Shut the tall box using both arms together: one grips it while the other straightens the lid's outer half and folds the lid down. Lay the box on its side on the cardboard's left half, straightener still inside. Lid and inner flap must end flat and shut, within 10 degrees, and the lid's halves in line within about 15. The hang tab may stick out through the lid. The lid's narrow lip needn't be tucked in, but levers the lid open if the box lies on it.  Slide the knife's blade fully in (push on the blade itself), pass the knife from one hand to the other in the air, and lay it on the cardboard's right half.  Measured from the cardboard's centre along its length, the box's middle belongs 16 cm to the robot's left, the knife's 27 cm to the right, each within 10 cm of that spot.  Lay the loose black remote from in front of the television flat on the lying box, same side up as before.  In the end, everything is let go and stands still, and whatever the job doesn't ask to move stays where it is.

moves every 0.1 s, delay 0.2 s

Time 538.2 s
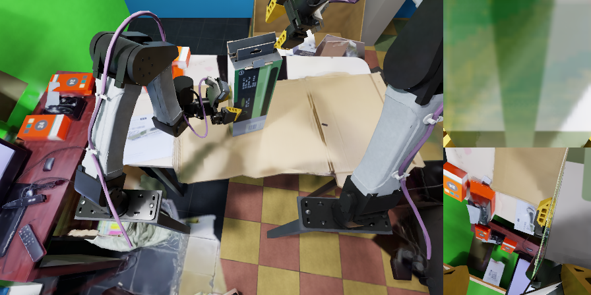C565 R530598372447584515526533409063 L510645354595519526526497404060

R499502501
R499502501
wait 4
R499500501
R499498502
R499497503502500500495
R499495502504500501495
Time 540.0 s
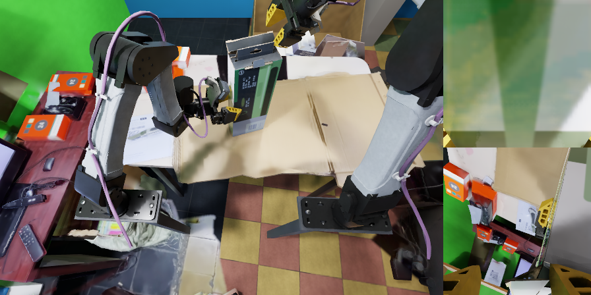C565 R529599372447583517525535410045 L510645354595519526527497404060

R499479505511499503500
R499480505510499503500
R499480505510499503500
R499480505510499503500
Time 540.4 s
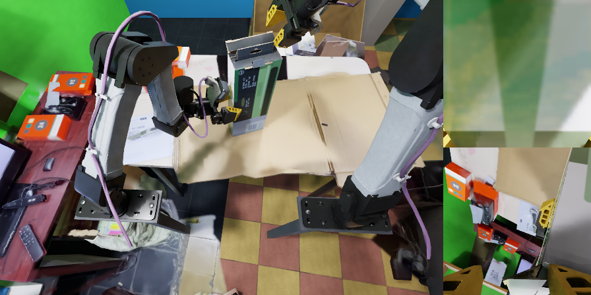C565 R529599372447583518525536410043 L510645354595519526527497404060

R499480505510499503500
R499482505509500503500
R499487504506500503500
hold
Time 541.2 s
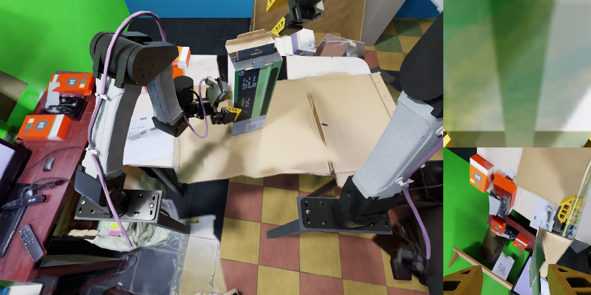C565 R528591375444577529524549416043 L510645354595519526527499404060

R501508496496500499500
R501507497496500499500
R501507498497500499500
R501506499
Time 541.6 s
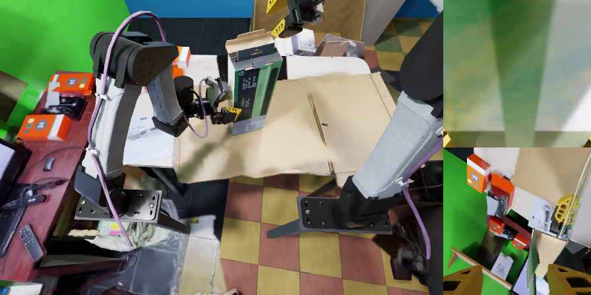C565 R528592374444578527524547415043 L510645354595519526527499404060

R501505500
R501505501
R500503501
hold
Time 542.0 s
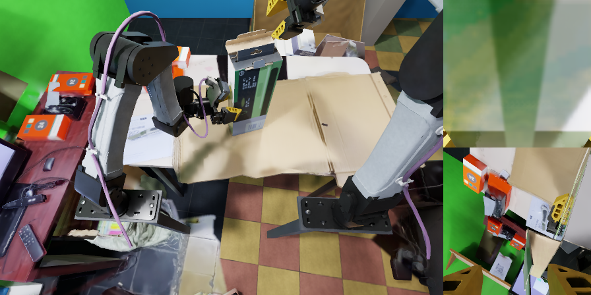C565 R528593373444579526524545414043 L510645354595519526527499404060

hold
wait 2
R500505501500497499490
R500511501500495500490
R500516502500495500490
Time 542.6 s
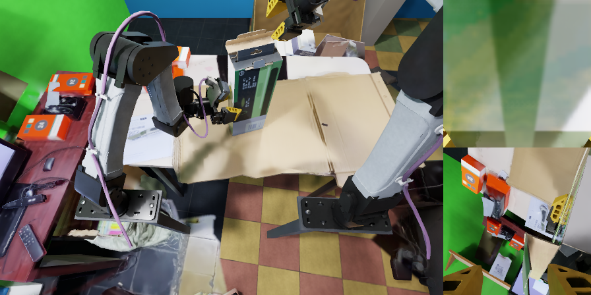C565 R528594373444579525525545414041 L510645354595519526527499404060

R500517502501497500494
R500511501501498501493
R499505503502499501495
R499502502
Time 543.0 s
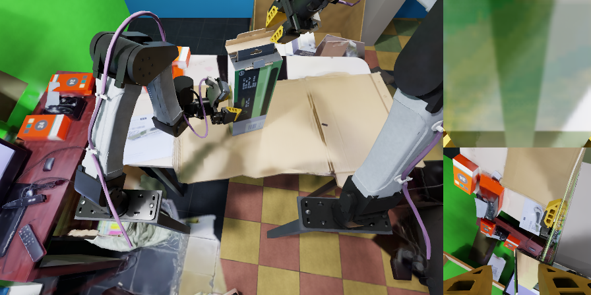C565 R529598373444580522528543414028 L510645354595519526527499404060

R499502502
R499501502
R499501502
R499501501502499500488
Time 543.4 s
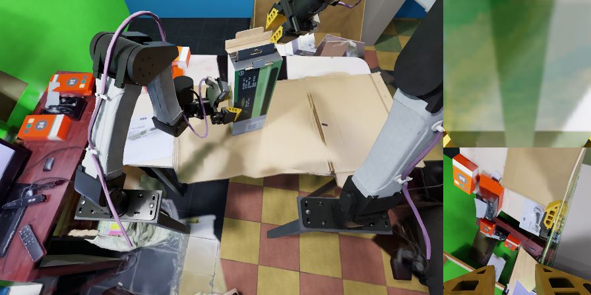C565 R529599373444580522528543414025 L510645354595519526527499404060

R500501501501499500488
R500499501501500500493
R499497502
R499497501
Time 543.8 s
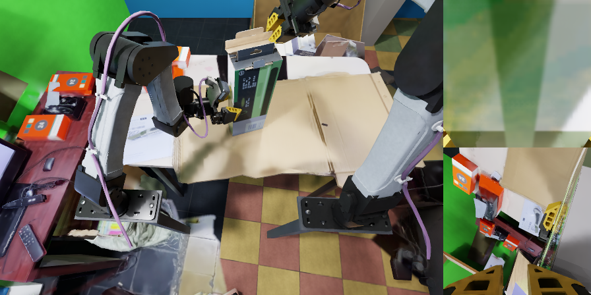C565 R529600373444580522529544415013 L510645354595519526527499404060

R499497501
R500498501501500500488
R500498501501500500488
R500498501
R500498501
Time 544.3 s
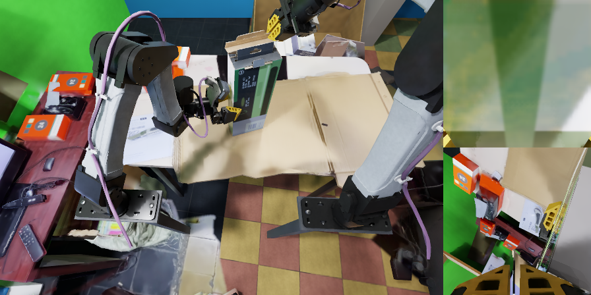C565 R528600373444580522529544415003 L510645354595519527527498404060

R500498501
R500498501
R500498501
R500498501
R501495501
R501492500
R501487498
R501483496
R503479492
R504476489
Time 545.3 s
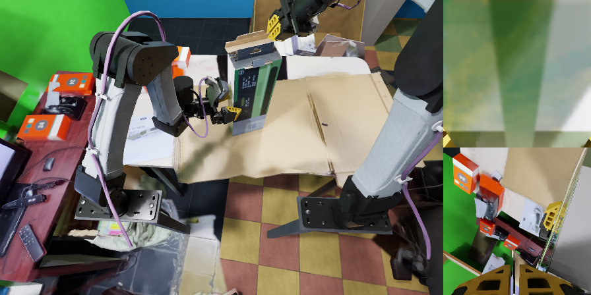C565 R528600373444579522528544415002 L510645354595519527527498404060

R506476484
R507474480
R509474476
R510480472
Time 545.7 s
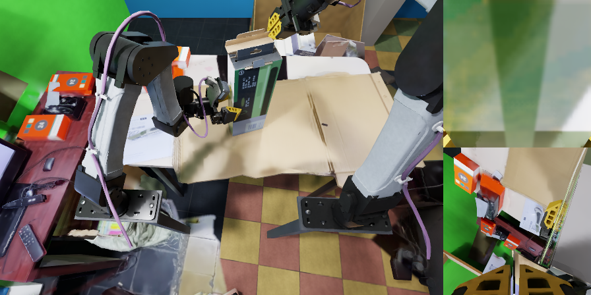C565 R529597373443579523528545415002 L510645354595519526527499404060

R510490472
R510499474
R508502479497499499499
R507505484496499499499
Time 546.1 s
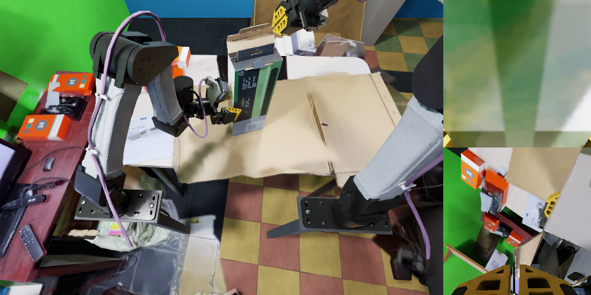C565 R530592368443578526527548416002 L510645354595519526526499404060

R506505487496499499499
R505505487496499499499
R505506487496499499499
R505506487495499499499
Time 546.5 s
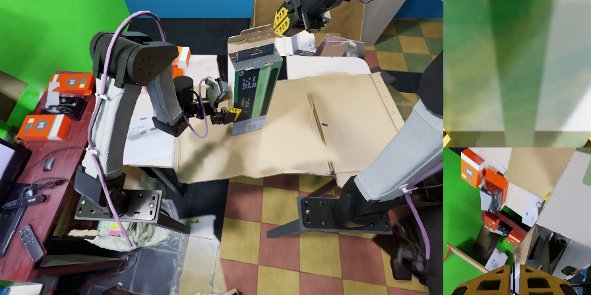C565 R530591367443578527527548417002 L510645354595519526526499404060

R505505489496499499499
R504505491496499499499
R504505492496499498499
R503504495497499498499
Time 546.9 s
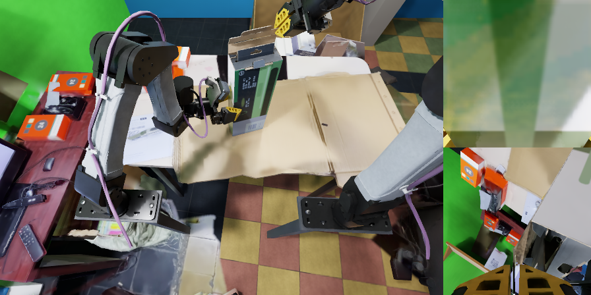C565 R531591365442577526527548417002 L510645354595519526526499404060

R502504499
R501502503
R500499506
R500499507503500500499
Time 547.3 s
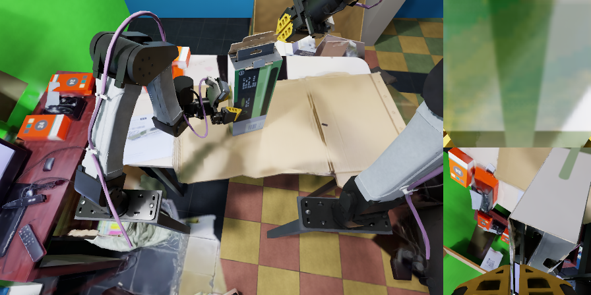C565 R532593362443579521528543414002 L510645354595519526527498404060

R500499507503500500499
R500499506
R500499505
R500499505
R500499505
R500499505
R500499505
R500499505
R500499505
R500499504
R500499504
R500499503
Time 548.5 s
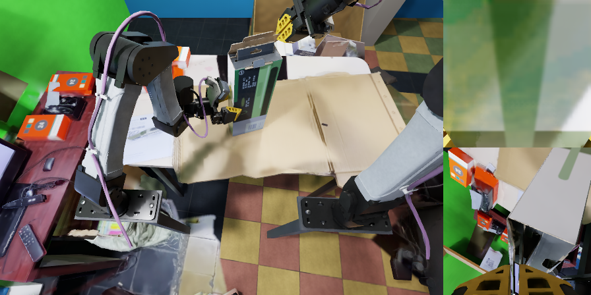C565 R532593362443579522528544415002 L510645354595519526527498404060

R500499503
R500499502
R500499502
R499497503
R499496503
R499495504
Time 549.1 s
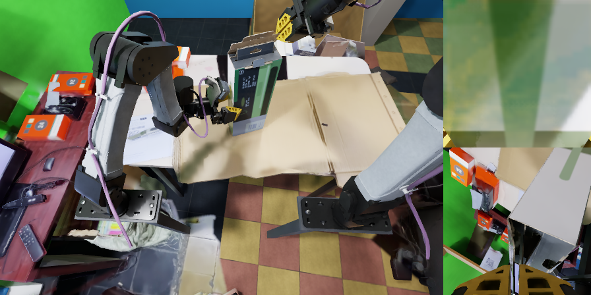C565 R531593363442579522528544415002 L510645354595519526527498404060

R499496502
R500497500499500499523
R500498498499500499523
R500498496498501500516
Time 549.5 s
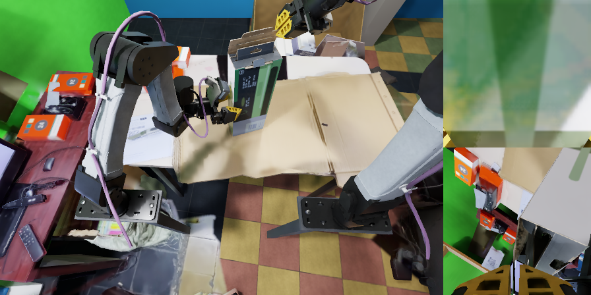C565 R531592365442578523529546416005 L510645354595519526527498404060

R497497492496501501500
R495497490495501502500
R495497490495501502500
R499500491495502502527
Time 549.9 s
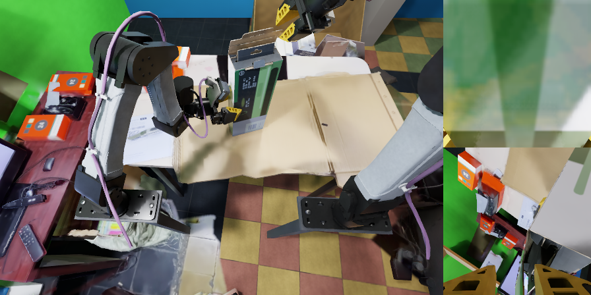C565 R533592367444579525530548417024 L510645354595519526527499404060

R504503492496502502527
R505505490497501502530
R505508486497500502517
R505509484497500502526
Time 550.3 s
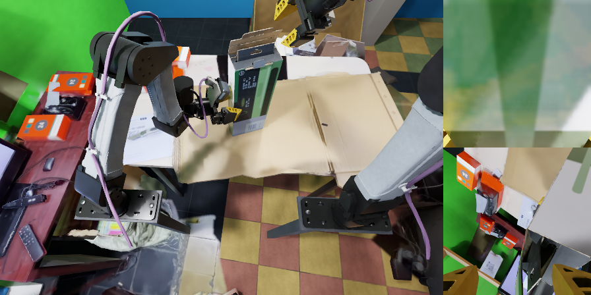C565 R533592366445579525530547417054 L510645354595519526527499404060

R504504484499500502518
R502495488502499503509
R500490491504499503500
R499489494504499503500
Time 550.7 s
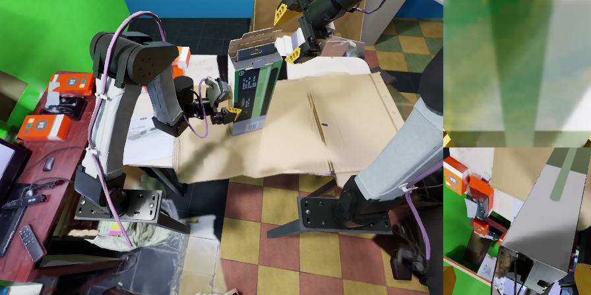C565 R535598363446581520529541413083 L510645354595519526527499404060

R498492494503499503500
R498493494503499503500
R498493494503499503500
R498493495502499502500
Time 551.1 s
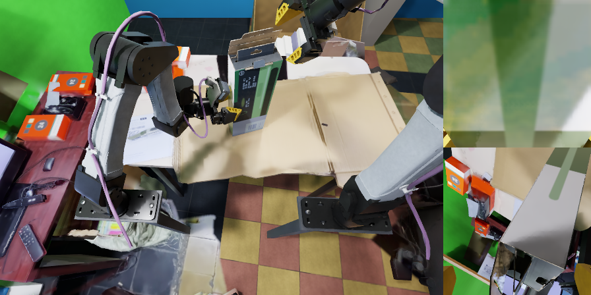C565 R535597362445581522528542414084 L510645354595519526527499404060

R499494498
R499498499
hold
hold
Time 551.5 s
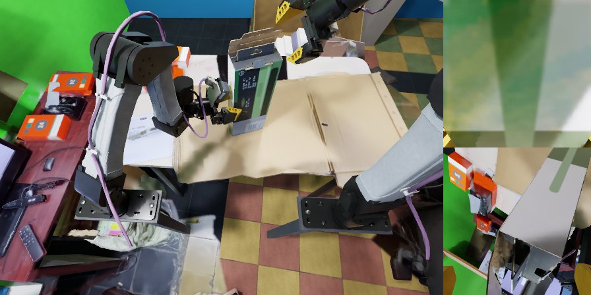C565 R535595361444579523528544415084 L510645354595519526527499404060

hold
R500507497500502500500
R500513494500505500500
R500517492500505500500
R498515496501505500500
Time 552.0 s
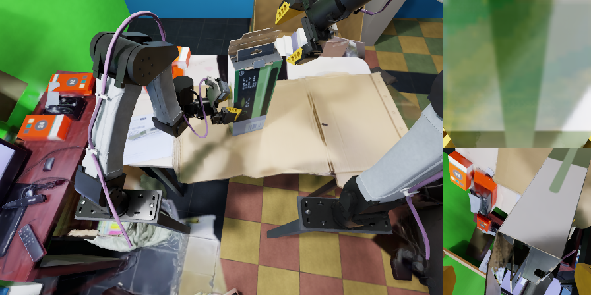C565 R535596360443579523528545415084 L510645354595519526527499404060

R498513499502504500500
R497515499501504499500
R497515497500503499500
R498514496
